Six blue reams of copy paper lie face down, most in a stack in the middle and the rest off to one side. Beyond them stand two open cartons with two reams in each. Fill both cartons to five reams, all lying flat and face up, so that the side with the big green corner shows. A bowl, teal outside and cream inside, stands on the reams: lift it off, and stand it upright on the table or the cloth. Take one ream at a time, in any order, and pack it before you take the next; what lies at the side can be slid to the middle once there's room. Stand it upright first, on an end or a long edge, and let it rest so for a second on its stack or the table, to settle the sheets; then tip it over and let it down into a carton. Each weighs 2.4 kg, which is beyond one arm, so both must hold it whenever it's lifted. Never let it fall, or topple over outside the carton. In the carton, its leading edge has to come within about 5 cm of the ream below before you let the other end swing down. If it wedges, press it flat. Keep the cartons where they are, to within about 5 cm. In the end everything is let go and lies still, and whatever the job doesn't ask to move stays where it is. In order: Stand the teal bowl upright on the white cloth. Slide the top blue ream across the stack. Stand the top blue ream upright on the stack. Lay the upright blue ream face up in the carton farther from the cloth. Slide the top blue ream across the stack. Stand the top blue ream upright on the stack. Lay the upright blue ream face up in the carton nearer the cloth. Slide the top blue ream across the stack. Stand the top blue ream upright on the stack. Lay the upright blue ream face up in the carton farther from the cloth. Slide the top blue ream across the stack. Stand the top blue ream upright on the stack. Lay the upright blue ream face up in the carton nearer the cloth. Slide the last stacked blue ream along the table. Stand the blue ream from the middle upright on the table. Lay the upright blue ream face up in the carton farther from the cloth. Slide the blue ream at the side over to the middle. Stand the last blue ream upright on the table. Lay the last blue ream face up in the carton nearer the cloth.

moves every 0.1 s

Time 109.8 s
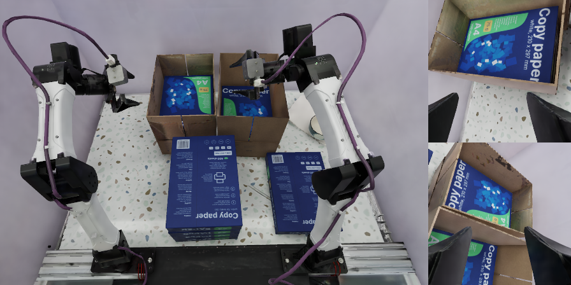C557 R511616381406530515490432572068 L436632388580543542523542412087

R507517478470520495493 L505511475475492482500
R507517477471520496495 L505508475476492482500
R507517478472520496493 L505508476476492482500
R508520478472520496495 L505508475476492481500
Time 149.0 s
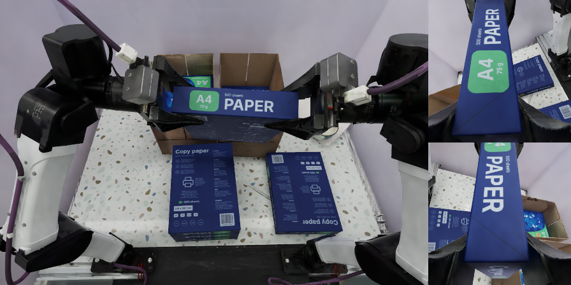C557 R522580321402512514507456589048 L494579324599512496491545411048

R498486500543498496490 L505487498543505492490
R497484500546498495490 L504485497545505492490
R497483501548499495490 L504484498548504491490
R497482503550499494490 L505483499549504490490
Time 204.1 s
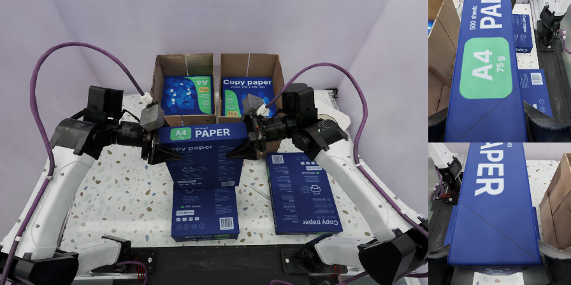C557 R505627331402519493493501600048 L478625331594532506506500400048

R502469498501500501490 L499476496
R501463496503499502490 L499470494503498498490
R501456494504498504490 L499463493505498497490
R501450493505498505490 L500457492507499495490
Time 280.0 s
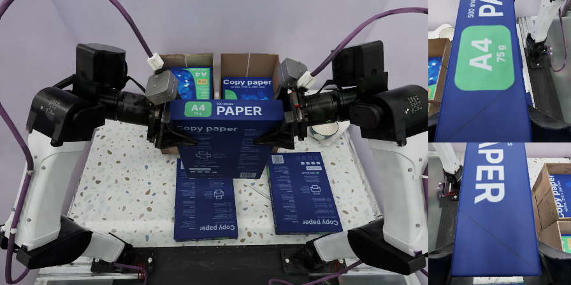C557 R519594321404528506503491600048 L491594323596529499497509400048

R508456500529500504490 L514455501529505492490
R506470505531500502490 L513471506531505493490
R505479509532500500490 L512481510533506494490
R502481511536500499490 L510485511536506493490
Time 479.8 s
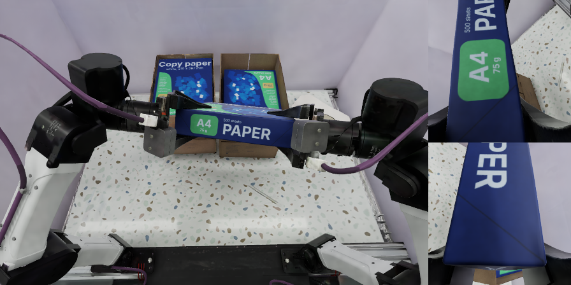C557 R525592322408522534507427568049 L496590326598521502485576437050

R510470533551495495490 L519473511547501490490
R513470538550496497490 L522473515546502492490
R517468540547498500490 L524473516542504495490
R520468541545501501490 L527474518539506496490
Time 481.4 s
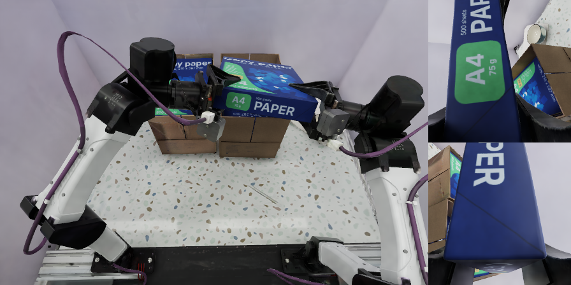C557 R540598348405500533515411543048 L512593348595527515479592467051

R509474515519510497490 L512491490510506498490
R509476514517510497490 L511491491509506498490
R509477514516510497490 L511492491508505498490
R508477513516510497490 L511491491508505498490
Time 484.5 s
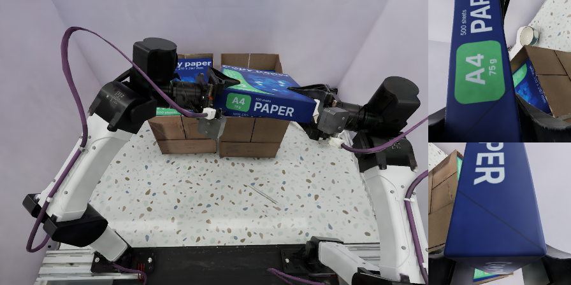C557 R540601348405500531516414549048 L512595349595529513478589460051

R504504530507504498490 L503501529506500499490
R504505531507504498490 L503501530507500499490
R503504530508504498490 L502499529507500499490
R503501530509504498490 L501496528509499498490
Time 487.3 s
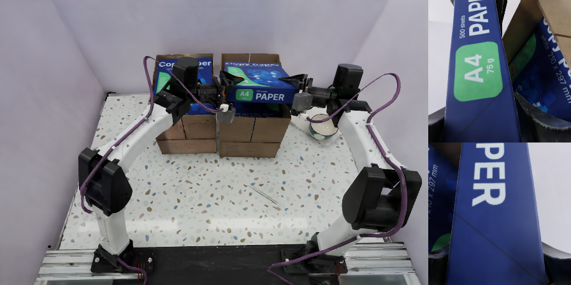C557 R548632390407512535504409542048 L520628387596520519486594469053

R492465504517492497490 L487473534514491490490
R492461504514493499490 L487468534511492491490
R493459503512493500490 L487464532510492492490
R493458502511493500490 L487461531509493493490
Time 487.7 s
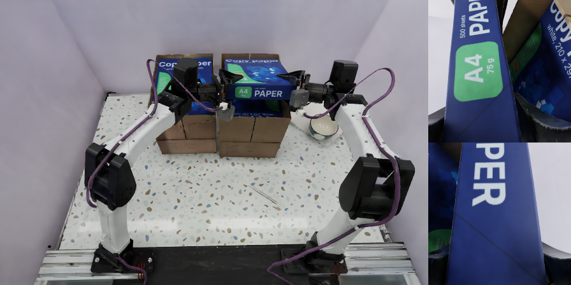C557 R548633396407513535502409541048 L520630392596517520489595471053

R493457501510493501490 L487460530508493493490
R493458501510493501490 L488460530507493494490
R494461505511493501490 L488463533509493494490
R495470505509495500490 L489472528507493495490
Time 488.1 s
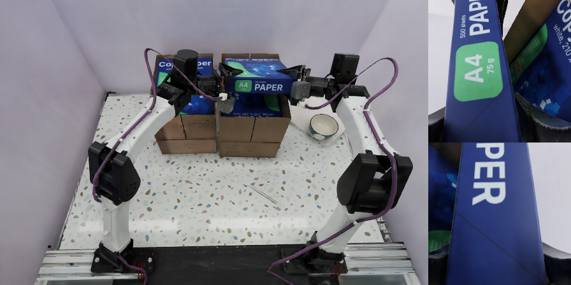C557 R548630397407514534503411546048 L520627394596519519489593465053

R495478505508496499490 L490480523506493495490
R496485504507497499490 L491488520505493496490
R496486504508497499490 L491489519505493496490
R497489504506498499490 L492491517504494497490
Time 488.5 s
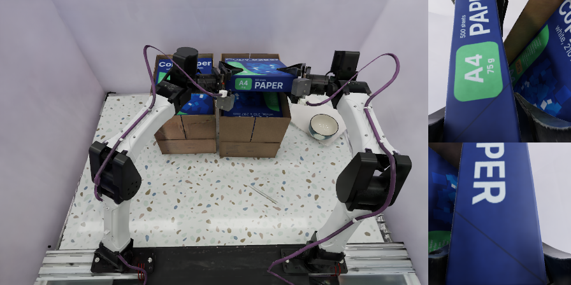C557 R548629398407515533503412547048 L520626395597519518489593464053

R497491505505498498490 L492494516502494498490
R497494505503499498490 L493496514501494498490
R498496506502500498490 L493499513499494499490
R498499506501501498490 L494502511498495500490
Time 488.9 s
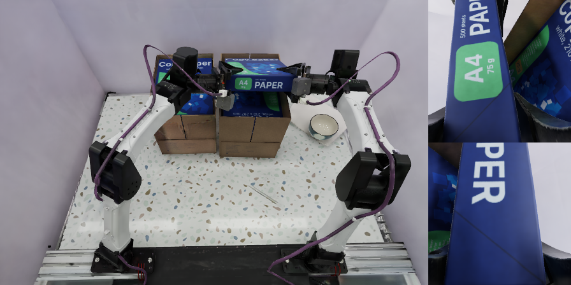C557 R548629398407516533502412548048 L520626395597519518489592463053

R499501506 L494503510497495500490
R499501506 L494503510497495500490
R499501506 L494503510497495500490
R499501506 L494503510497495500490
R499501506 L494503510497495500490
R499501506 L494503510497495500490
R499501506 L494503510497495500490
R499501506 L495503509498495500490
R499501506 L495503509498495500490
R499501506 L495503509498495500490
R499501506 L495503509498496500490
R499501506 L495503508498496500490
R499501506 L495503508498496500490
R499501506 L497502507498496500490
R498501506 L498502506498497500490
R499501506 L498502506498497500490
R499501506 L497502506498496500490
R499501506 L498503506498497500490
R499501506 L498503506498497500490
R499501506 L497503506498497500490
R499501506 L498503506498497500490
R499501506 L498503505498497500490
R499501506 L498503505498497500490
R499501506 L498503505498497500490
R498501506501501498520 L498503506498497500516
R498501506501501498520 L498503506498497500516
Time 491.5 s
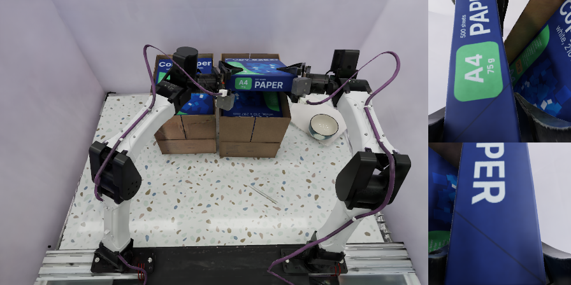C557 R548628398407516533502412547057 L520625395597518519490593465060

R499501506501501498519 L498503506498497500515
R499508504 L498508504494497501500
R499510503497500499500 L497510504493497501500
R499510502497500499500 L497510503493497501500
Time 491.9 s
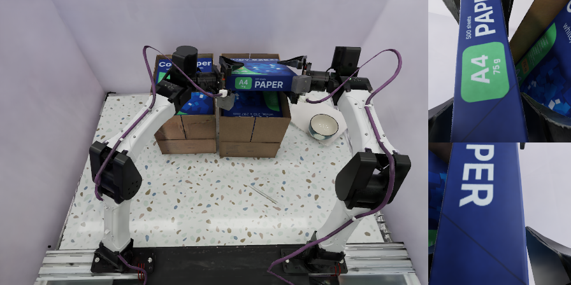C557 R547626399407516534501411545069 L520624396597517519490594468069

R499510502497500499500 L497510503493497501500
R504508502498501498500 L493506503494497502500
R508506501498503497500 L488503503495496503500
R514503500498505495510 L483499502496497505511
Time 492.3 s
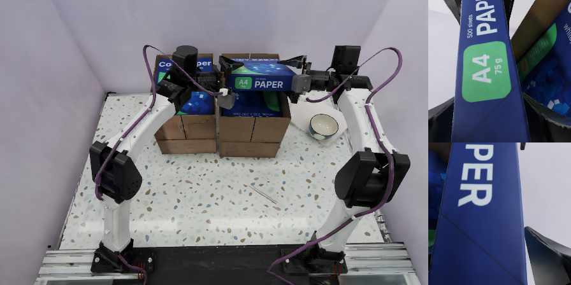C557 R547626399407517534501411545071 L520624396597517520491594466070

R519500499499507493510 L478496502496496507511
R525499497498508492515 L472494500496497509515
R529499493496509492507 L467496497495497510507
R534500490495511492500 L463497494495498510505
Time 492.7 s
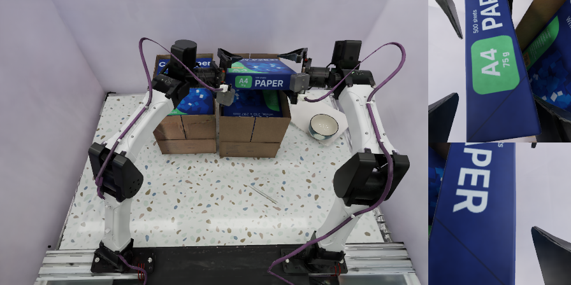C557 R548623399409521536495409541088 L517621397595521523487593467087

R539503486493513492500 L461500491495499510500
R544505485493514492500 L461501487494500510500
R548504483493516492500 L461499484494500510500
R552499481495517491500 L460493482496500509500
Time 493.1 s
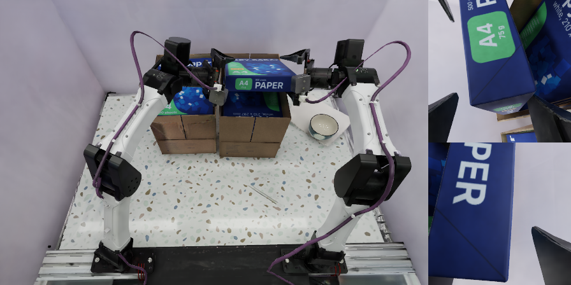C557 R550625398411526538492410542088 L511623397592530524480591464088

R553496479496517491500 L462490480496501508500
R548494480496516492500 L469489479496502506500
R545491479498515493500 L474494472493504505500
R544486479499514494500 L484509464487506506500
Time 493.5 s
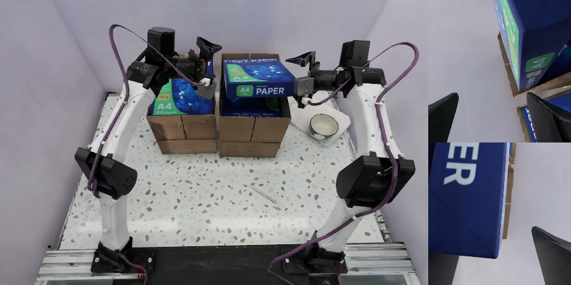C557 R555627397415532542489411544089 L501614400590529533478594475087

R542486478499514495500 L487519463483506507500
R540485478499513496500 L491523464482507507500
R537485476499512496500 L490521464482507506500
R535485475499512497500 L489521464482507506500
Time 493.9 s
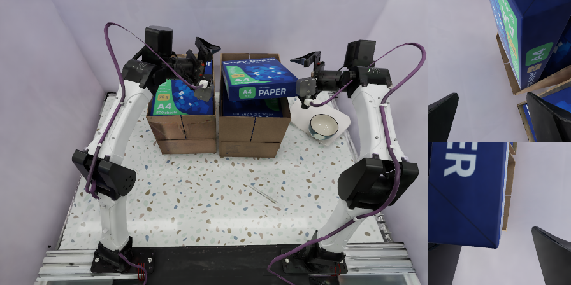C557 R559626397418535546487411543089 L500614398589532532475594476087

R535485473498511498500 L487523465481507506500
R532485473498511499500 L489522465481506506500
R528486475498509500500 L492521466481506504500
R516505477490507503500 L495525468481506504500
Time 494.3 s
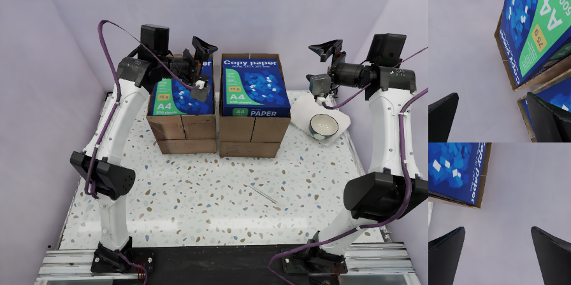C557 R567609394424528559483404524087 L498613397588535532472593477087

R507537485479504506500 L497526469480506503500
R507560493471504509500 L497526469480506503500
R508566494469504509500 L497525470480506503500
R506565493469504509500 L497524471481506502500
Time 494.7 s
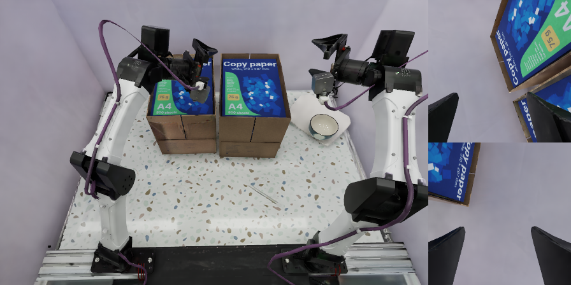C557 R567608394424527559482404521087 L497615395588537530471592473087

R504560491471504509500 L497521473483505502500
R503548488475504508500 L498517477486504501500
R502532486481503506500 L498515482488503502500
R501518487486502504500 L499515488490502502500
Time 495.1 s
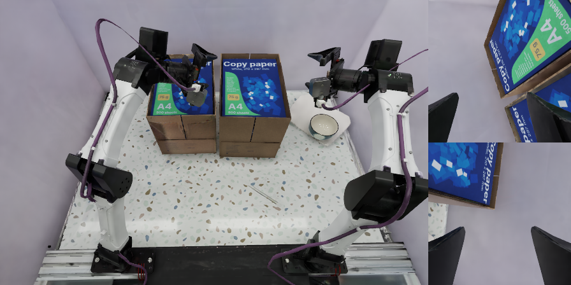C557 R569619393424533556488408537087 L497616390589538524470590468087

R499511489490501502500 L499515494492501502500
R498508490492500501500 L500512498494500502500
R498504493495500501500 L500508501497499501500
R498500496 L500506503
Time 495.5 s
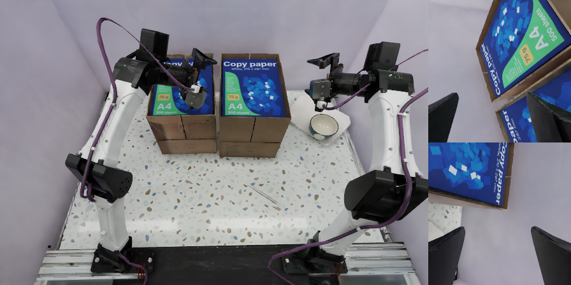C557 R569623391424537554490412546087 L497618388589541521469587463087

R499496499 L501504504
R499495500 L501504504
R499494501 L501503504
R499496501 L501501504
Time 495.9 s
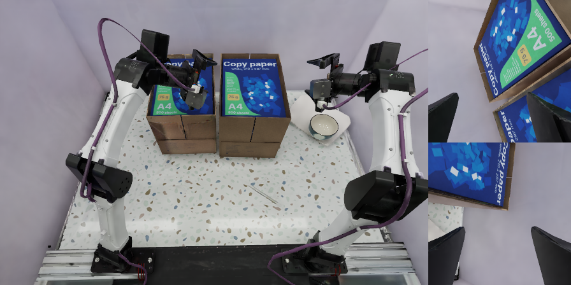C557 R569622390424537554490412546087 L497619388589541520469587461087

R499497501 L501500504
R499498501 L501500504
L500501503
L500501502
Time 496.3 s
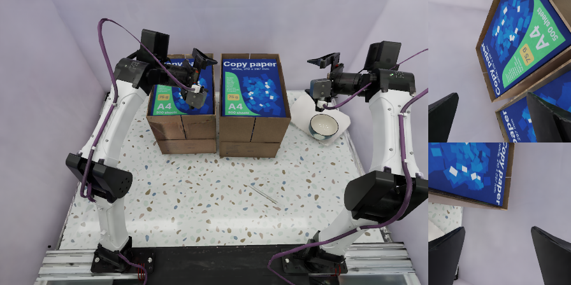C557 R569622390424537554490412546087 L497619389589540521469588463087

L500502502
hold
hold
R503492492502501499500 L496494492
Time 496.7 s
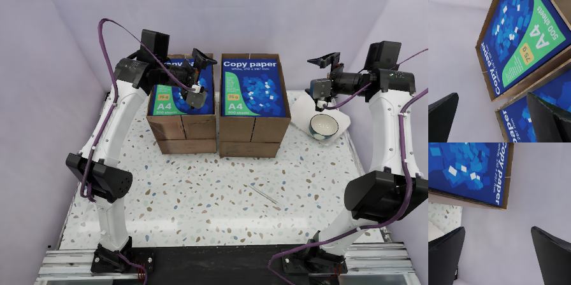C557 R569622390424537554489411545087 L497619389589540522469588463087

R506486484502503499500 L493487484
R509479474502504499500 L489480474
R512472465503506499500 L485470464
R512473462502506499500 L483464460
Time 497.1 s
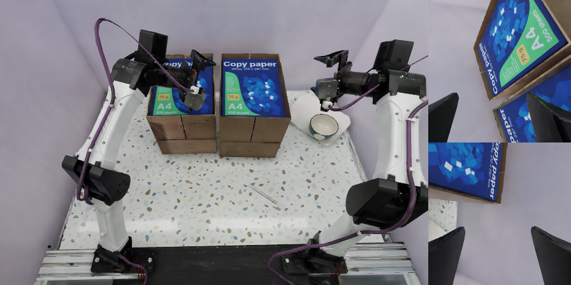C557 R572615386427535559490409541087 L495617385589541522469587462087

R509478464501505500500 L483463461
R504492475498503501500 L488476471
R502503485496502502500 L492489482
R500509492495501502500 L495495489
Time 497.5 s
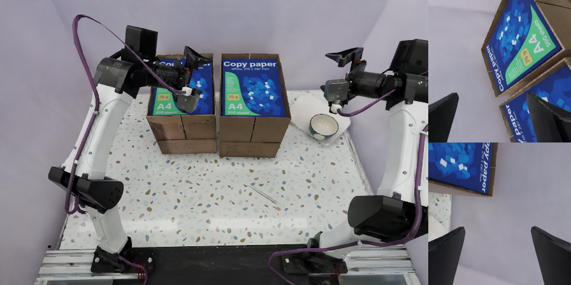C557 R574609380429533562490408538087 L493610379589540522469588463087

R500510493495500502500 L496496491
R500510493495500502500 L496495492
R500510494495500502500 L496494492
R500508495496500502500 L496494493
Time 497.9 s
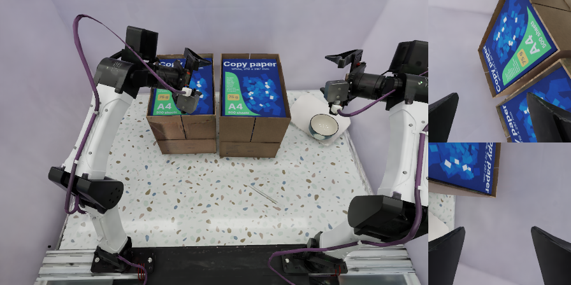C557 R574610379429535562491409541087 L493611378588542521469587461087

R499505496 L497492494
R499501497 L498491495
R499498498 L498490496
R499497498 L499491497
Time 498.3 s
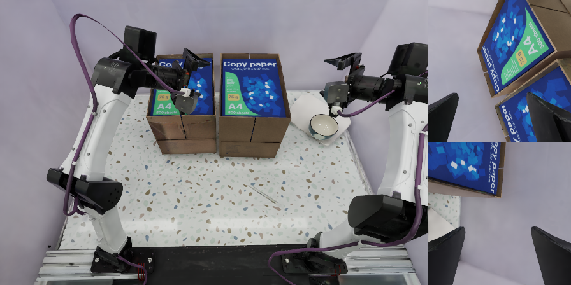C557 R574612379429536561492410543087 L492610377588542522469587461087

R499497499 L500494499
R499497499
R499498500
L501501501
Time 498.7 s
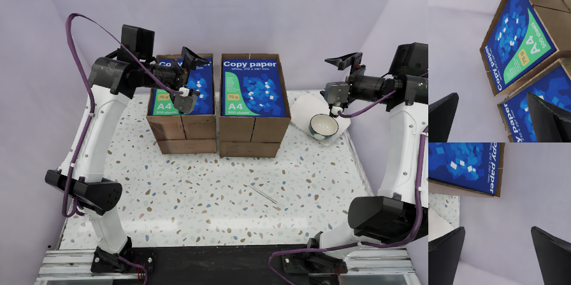C557 R574611378429535561492410543087 L492609376589541522469587462087

L502501501
L502501501
L501501501
L501501501
L501501501
L501501501
L501501501
L501501501
L501501501
L501501501
hold
L501501501
L501501502
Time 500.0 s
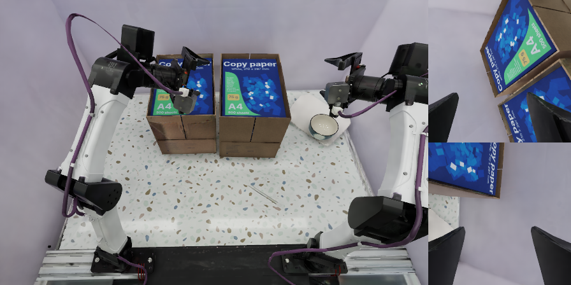C557 R574611378429535561492410543087 L492608376589541522469587463087

L501501502
L501501502
L501503502
L501504502
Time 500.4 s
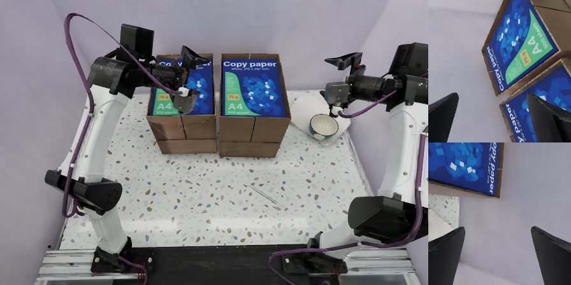C557 R574611378429535561492410543087 L492608376589540522469588463087

done
